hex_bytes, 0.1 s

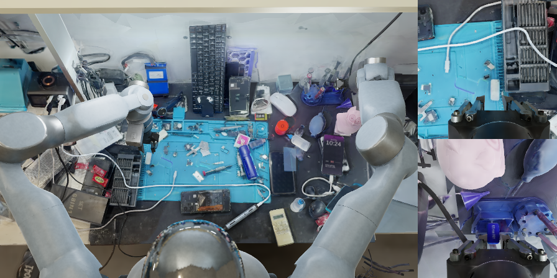R 477 1199 700, -1 89 45, -100 0 -3, 22. L -195 1221 452, -1 99 -11, -100 0 10, 31. Camera 1269, 1 93 38, 100 -1 0

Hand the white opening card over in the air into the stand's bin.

800800800800800800E5D7FC804802800800800B40
